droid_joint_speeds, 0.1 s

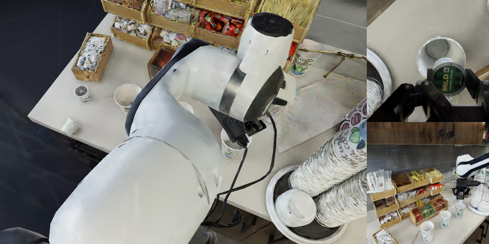R joints -18 3 14 -114 -2 118 30, 568 -51 183, 0 -2 -100, 57 82 -2, 47. Camera 196 -82 848, 41 22 -88, 46 -89 0

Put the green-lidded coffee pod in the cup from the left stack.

[-0.01, 0.02, 0.00, 0.03, 0.03, -0.04, -0.02, 0.92]
